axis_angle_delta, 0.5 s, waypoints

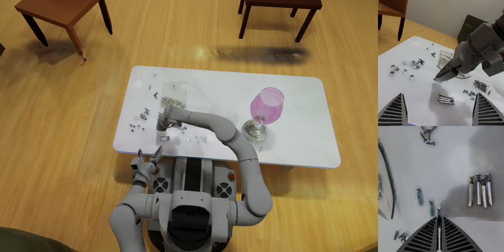R 543 236 40, 26 34 -90, -96 5 -26, 5. L 350 244 133, 92 -4 -39, 10 -94 33, 119. Camera -126 8 1333, 47 3 -88, 7 -100 1

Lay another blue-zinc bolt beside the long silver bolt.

right position: -0.2 0.2 -1.4; rotation: -0.73 -0.01 0.69 0.8; gripper: 0.0
left gripper: 11.9
